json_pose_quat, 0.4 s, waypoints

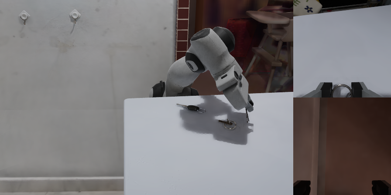R 324 -248 321, -1 -1 -100, 3 -100 1, 78. L -253 667 822, -59 18 -79, 29 96 1, 24. Camera 103 1730 1318, -2 -92 -40, -100 2 0
{"right": {"position": [0.324, -0.248, 0.321], "rotation": [0.006, 1.000, 0.013, -0.005], "gripper": 0.078}, "left": {"position": [-0.253, 0.667, 0.822], "rotation": [0.322, -0.136, -0.936, -0.051], "gripper": 0.024}}

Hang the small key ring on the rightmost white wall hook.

{"left": {"position": [-0.251, 0.654, 0.846], "rotation": [0.330, -0.152, -0.930, -0.057], "gripper": 0.019}}
